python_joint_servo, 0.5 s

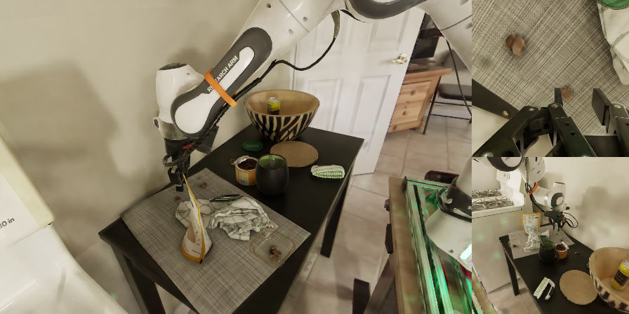R joints -2 44 11 -92 -7 140 -9, 707 95 63, 7 6 -100, -32 95 4, 38. Camera 282 573 542, 38 -76 -54, -91 -42 -4
arm.servo_j([-0.042, 0.776, 0.188, -1.602, -0.125, 2.450, -0.154])
arm.gripper.move(0.038)

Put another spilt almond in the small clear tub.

arm.servo_j([0.002, 0.865, 0.157, -1.500, -0.160, 2.440, -0.137])
arm.gripper.move(0.037)
